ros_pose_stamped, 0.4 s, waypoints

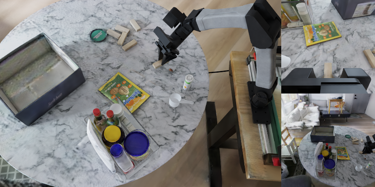R 419 -155 49, 59 41 -69, 56 -83 -1, 21. Camera 468 454 905, 4 -46 -89, -100 -7 -1
pose: {position: {x: 0.4187, y: -0.1554, z: 0.0488}, orientation: {x: -0.880, y: -0.270, z: -0.373, w: 0.118}}
gripper: {position: 0.0206}

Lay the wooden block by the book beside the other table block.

pose: {position: {x: 0.3667, y: -0.2336, z: 0.0616}, orientation: {x: -0.860, y: -0.315, z: -0.388, w: 0.106}}
gripper: {position: 0.0151}
